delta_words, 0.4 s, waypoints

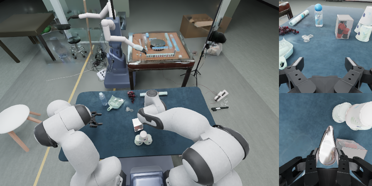R 65 917 473, -1 100 0, -88 0 -47, 36. L -352 986 501, 85 47 24, 28 0 -96, 85. Camera 1117, -1 78 63, 100 2 0

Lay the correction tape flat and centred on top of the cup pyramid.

R left 36 up 10 near 67 ccw 16 close 36 L right 0 tipaway 0
